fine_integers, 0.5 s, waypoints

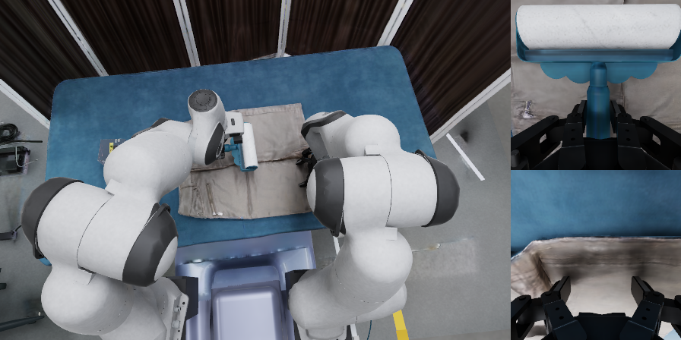R 390 -229 17, -1 48 -88, -100 -3 -1, 70. L 468 41 95, 4 -4 -100, -100 -8 -3, 27. Camera 39 -47 1116, 32 -2 -95, -5 -100 1
38976,-22906,1747,-19745,19030,4987,7020,46840,4119,9474,23072,-21281,831,2675

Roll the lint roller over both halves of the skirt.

38834,-23207,954,-19878,19114,5005,7032,55359,-1393,4957,22947,-21381,-39,0
